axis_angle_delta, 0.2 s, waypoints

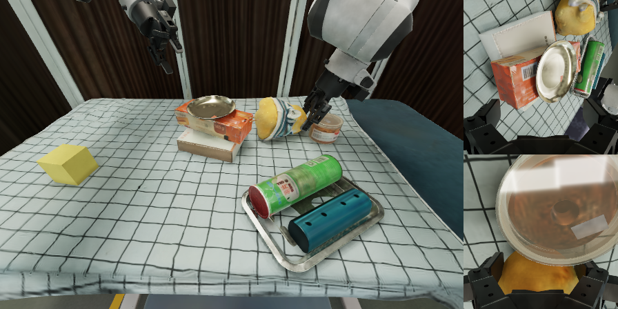R 621 -188 45, 4 38 -92, -99 11 0, 73. L 656 208 211, -44 -54 -72, -40 -60 69, 85. Camera 86 -2 340, 77 6 -64, 7 -100 -2

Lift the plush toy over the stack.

right position: -0.1 0.1 0.0; rotation: -0.78 0.00 -0.63 0.2; gripper: 3.2
left position: 0.0 0.0 0.0; gripper: 8.5
